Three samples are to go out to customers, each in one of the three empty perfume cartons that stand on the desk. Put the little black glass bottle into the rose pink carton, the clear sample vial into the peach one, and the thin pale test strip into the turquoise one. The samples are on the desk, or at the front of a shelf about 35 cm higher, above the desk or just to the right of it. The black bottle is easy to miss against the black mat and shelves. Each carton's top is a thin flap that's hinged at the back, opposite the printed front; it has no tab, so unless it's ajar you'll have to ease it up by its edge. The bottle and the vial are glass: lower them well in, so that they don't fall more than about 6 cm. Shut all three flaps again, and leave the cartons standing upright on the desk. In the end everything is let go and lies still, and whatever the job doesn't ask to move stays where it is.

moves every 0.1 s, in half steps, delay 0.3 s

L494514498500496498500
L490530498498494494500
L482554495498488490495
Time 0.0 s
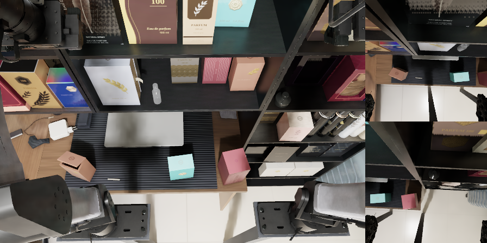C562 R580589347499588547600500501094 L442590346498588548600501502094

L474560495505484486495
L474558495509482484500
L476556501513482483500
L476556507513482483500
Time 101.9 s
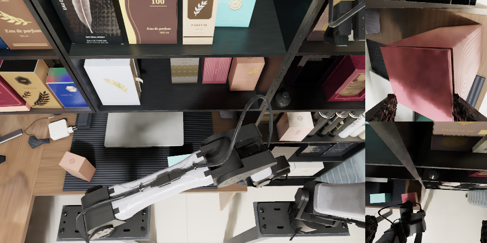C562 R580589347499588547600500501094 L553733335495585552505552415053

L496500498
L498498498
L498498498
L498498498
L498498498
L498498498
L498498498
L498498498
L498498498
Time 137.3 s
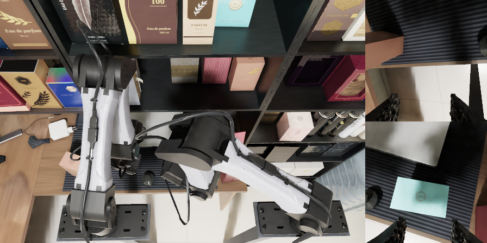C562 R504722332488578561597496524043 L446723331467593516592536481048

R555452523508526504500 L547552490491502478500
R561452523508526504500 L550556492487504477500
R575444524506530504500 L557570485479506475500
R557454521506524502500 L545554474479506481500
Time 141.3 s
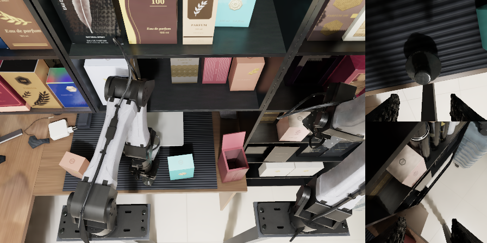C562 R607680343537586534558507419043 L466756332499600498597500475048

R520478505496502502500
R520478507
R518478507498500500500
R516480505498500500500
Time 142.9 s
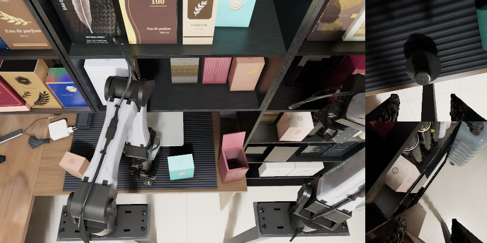C562 R614676343538588530554506416043 L466756332499600499597500475048

hold
hold
hold
hold
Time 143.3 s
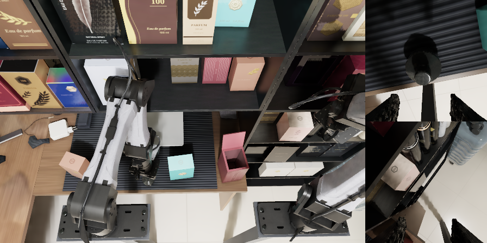C562 R613676343537588529555505416043 L466756332499600499597500475048

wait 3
L498510498
L496518496
L494534494
L492540490
L492538494
L496532500
L498524510506500498500
L497520514506500498500
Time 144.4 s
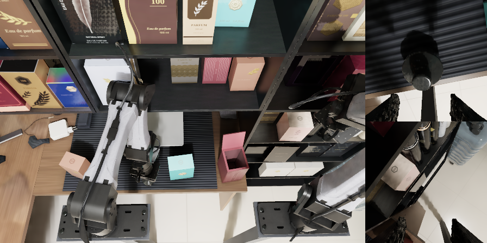C562 R613676343537588529555505416043 L466760331499600497597500474048

L497516514506500498500
L497516512506500498500
L498516510
L496514508
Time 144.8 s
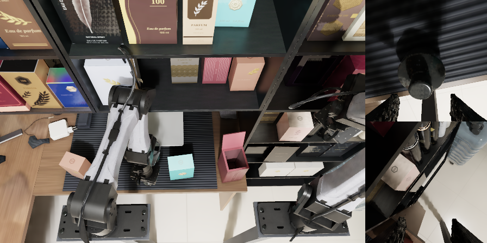C562 R613676343537588529555505416043 L465765329499600496596500474048

L496510510
L498504510
L497500512506498498500
L497498512506498498495
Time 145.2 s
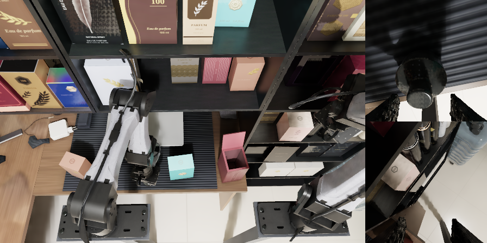C562 R613676343537588529555505416043 L465767329499600497596500473048

L497498512506498498495
L497500514506498498492
L497500516506498498492
L497500514506498498492
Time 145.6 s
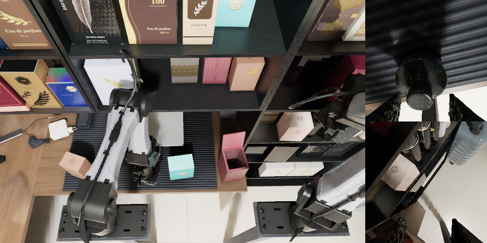C562 R613676343537588530555505416043 L465767329499600497596500473045

L498498510504498498492
L500498508504498500492
L502500506502500500492
L502500502500500500492
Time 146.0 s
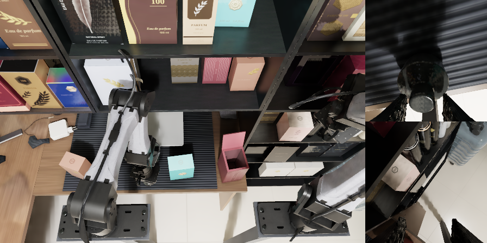C562 R614676343537588530555505417043 L465767330499600498596500474033

L502500502500500500492
L500498498500500500492
L500498498500500500492
L502500502500500500495
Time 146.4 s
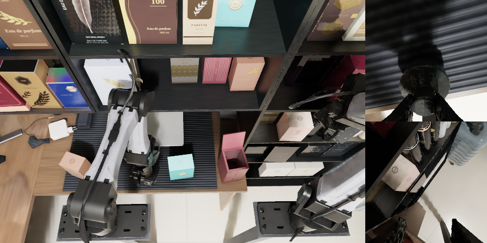C562 R614676343537588530555505417043 L465767331500600499597500474022

L502500500500500500495
L500500500500500500506
L500500500
hold
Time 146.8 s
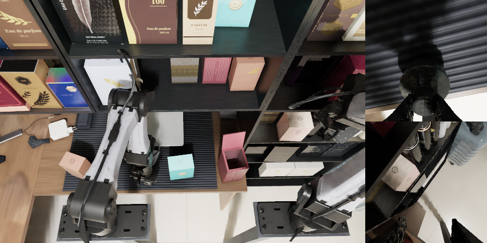C562 R614676343537588530555505417043 L465767331500600499597500474021

hold
L503480514502500500500
L505462526506500498500
L509422522504508498500
L515386521504516498500
L525362523506530498500
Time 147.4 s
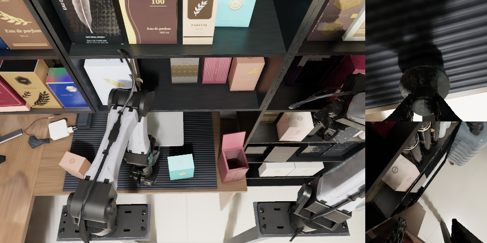C562 R614676343537588530555505417043 L465767331500600499597500474021

L531358520506540498500
L540364506502548500500
L541370490496552502500
L551386482492552504500
